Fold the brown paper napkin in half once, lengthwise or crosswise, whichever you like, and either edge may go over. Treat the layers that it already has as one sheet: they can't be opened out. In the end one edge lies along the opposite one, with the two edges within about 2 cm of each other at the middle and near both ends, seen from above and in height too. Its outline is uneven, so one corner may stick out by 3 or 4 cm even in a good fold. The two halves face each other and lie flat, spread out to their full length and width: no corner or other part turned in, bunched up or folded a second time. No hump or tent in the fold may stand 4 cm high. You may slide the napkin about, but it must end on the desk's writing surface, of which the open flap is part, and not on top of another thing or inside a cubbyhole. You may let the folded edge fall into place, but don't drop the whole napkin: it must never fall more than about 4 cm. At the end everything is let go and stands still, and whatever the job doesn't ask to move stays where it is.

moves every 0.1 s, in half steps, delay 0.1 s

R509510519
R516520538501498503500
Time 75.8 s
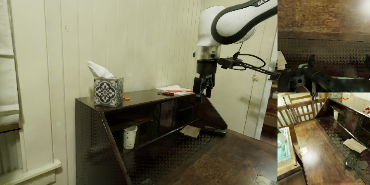C511 R572536402509599507429511431088e647440314

R526532563502498505493
R533540581502496505493
R538544590504494506495
R527534570503494503500
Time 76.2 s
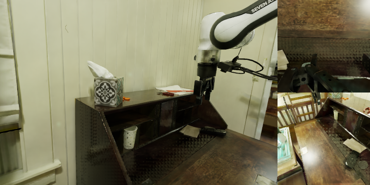C511 R575540410506600507428509431081e645440317

R527534570503494503495
R526532573505494504495
R530534584505494504495
R524526568504494502500
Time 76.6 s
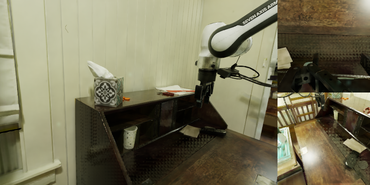C511 R579546419504600508429508431076e642440322

R524528573503494503495
R521530578505494504495
R525534589504494506500
R519526573502494505500
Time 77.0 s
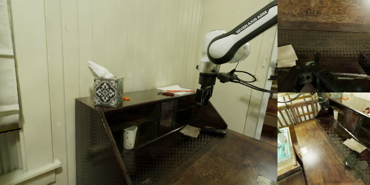C511 R584551429502600510429508430071e640440327

R518530575502494505500
R519530579501494507500
R522534587503494508500
R517528572501496507500
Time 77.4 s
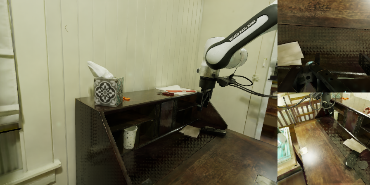C511 R588555438500599510431508428071e636441334

R518530575502496505491
R518532581501496507491
R521536589503494508493
R517528574504496506500
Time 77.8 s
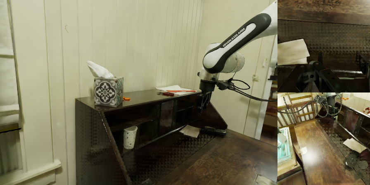C511 R592560448498599511431506428062e633443341

R519530577504496506495
R520532582504494506495
R524534592503494508500
R519528577502496505500
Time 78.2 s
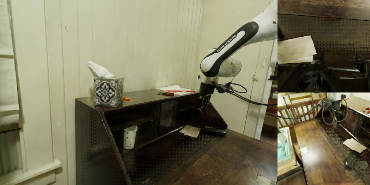C511 R595565457495599512432505427056e630446349

R520532580504496506500
R521534584504494506500
R524536592505494509500
R518528576504496506500
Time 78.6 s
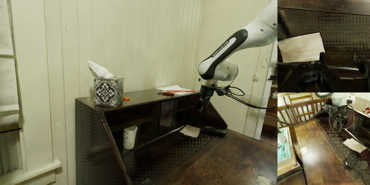C511 R600570467493599512433504426056e628450357

R519530579504496506491
R516534585504494506491
R519536592505494509494
R515530577503494508500
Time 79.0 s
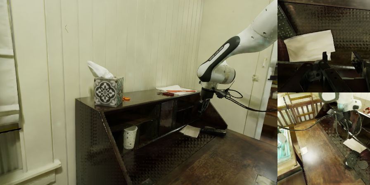C511 R604575476491599513433503426047e626455364

R518532581503494508495
R517534583503494508495
R520536591503494508500
R515528573503496508500
